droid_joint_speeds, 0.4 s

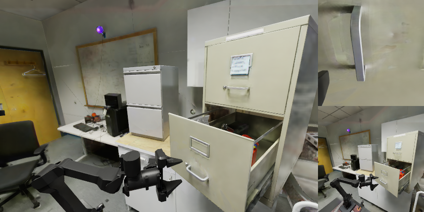R joints -61 63 45 16 -17 -91, 228 -315 248, 72 -70 -3, 2 -2 100, 86. Camera -168 -488 614, 82 52 -24, 53 -85 -5

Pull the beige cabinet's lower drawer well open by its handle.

[-0.02, -0.01, 0.01, -0.03, -0.02, 0.00, 0.00]
